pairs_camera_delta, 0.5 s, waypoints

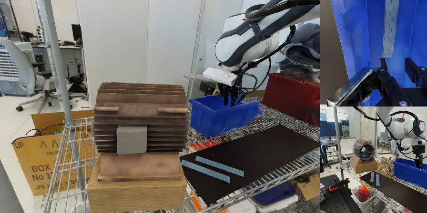R 306 -9 690, 15 84 52, -50 -39 77, 36. Camera 365, 7 -91 -42

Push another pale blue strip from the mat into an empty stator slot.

position x=+6 y=-73 z=-43 rotation rx=-0.2 ry=+0.4 rz=+2.8 grip=-1
